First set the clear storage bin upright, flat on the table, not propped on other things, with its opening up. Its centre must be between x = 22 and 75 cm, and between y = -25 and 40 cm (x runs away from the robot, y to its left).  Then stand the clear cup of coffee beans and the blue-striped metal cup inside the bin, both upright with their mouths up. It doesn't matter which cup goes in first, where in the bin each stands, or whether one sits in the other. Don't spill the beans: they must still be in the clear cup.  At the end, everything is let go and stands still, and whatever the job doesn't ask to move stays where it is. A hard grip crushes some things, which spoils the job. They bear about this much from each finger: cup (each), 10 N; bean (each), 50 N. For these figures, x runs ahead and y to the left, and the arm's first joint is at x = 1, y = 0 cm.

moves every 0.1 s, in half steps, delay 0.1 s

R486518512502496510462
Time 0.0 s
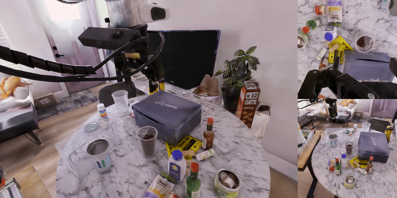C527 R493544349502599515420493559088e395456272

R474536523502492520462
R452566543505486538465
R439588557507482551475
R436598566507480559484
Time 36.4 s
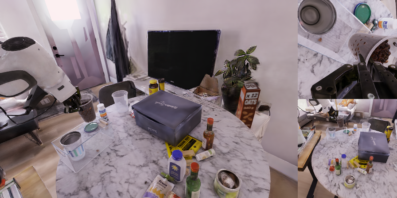C527 R418581392499588548500452588009e391455280

R502524503500496500500
R505548507498492501500
R508582512496488498500
R513608522495486496500
R516622533491488494500
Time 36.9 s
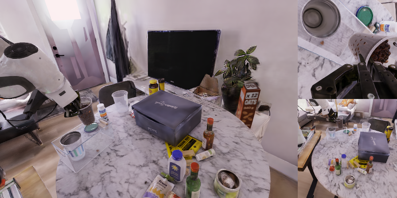C527 R417586391496587549499451587009e395455284

R517632542488492494500e533538699
R520632542484494491500
R519626538483496493500
R517614532483496493500
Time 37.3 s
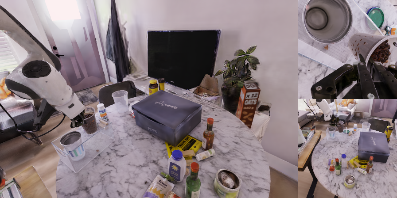C527 R417604393494589545495455589009e399459306

R517602527485498493500
R516576523484498491500
R514556520484498491500
R511536519485498493500
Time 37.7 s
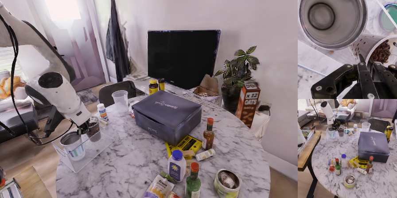C527 R418615394495592539495461592009e401464320

R504524517488498496500
R502516513493500497500
R504510509
R506508505
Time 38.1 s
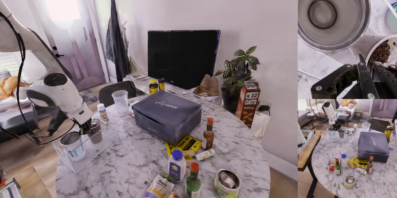C527 R418618396496594534493466594009e402466324

R507506507
R507506507
R505506507
R505506507
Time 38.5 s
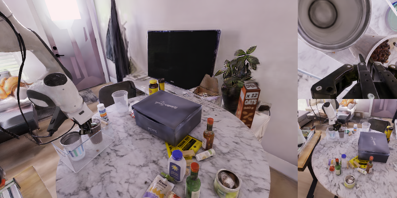C527 R418618396497594534493466594009e402466325

R503506505
R502506503
R501504502
hold
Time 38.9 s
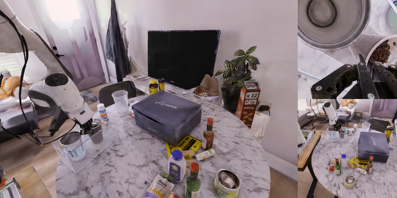C527 R419619397497594533493467594009e403467326

hold
hold
hold
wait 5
R499498498500500500511
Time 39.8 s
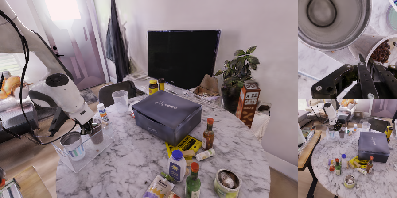C527 R419619397497594533493467594009e403467326

R499496498500500500511
R498478494500500500509
R498460490
R497434478
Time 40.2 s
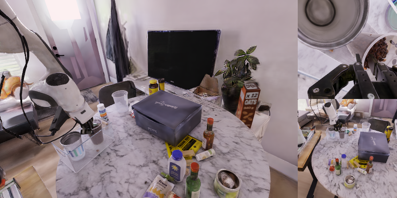C527 R419618398498594533493467594020e403466324

R495414465
R492402454499500503540
R490396444499502506540
R486388434497502507540
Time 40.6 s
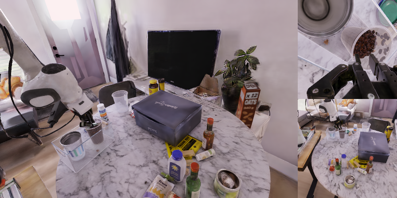C527 R421606399500594534491466594032e401460311

R487380429497502507540
R493392430497502507540
R499408435496502505538
R497442446495502503529
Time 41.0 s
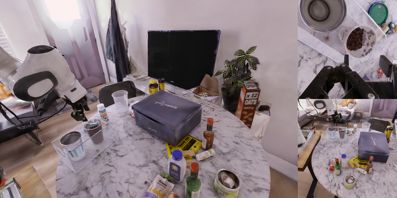C527 R420589394498594535492465593068e398455291

R495474457495502503520
R493498466492500503512
R495510472492500503500
R496512476492500503500
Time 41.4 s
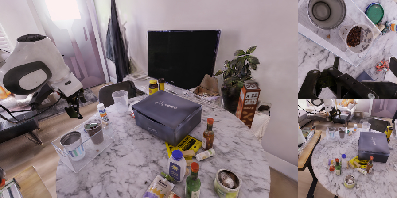C527 R420584392499593536492464593088e395455282

R496512481492500503500
R499508484495500503500
R498504490
R498500494
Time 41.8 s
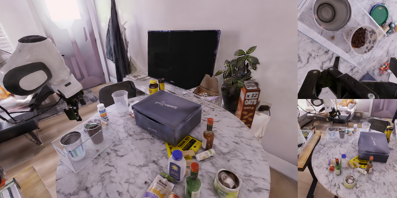C527 R419586390497594533493467594088e395455282

hold
hold
hold
hold
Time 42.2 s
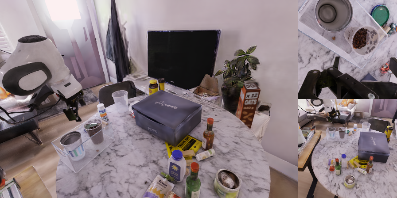C527 R419586389497594533493467594088e395455281

hold
hold
hold
hold
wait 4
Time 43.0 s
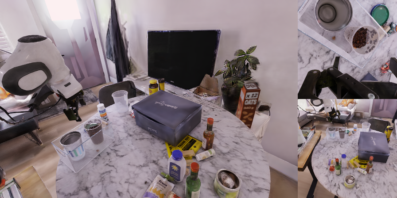C527 R419586389497594533494467594088e395455281

hold
hold
hold
hold
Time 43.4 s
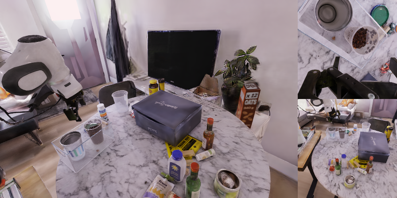C527 R419586389497594533493467594088e395455281

hold
hold
hold
hold
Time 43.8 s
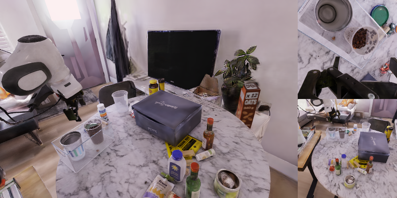C527 R419586389497594533493467594088e395455281

done
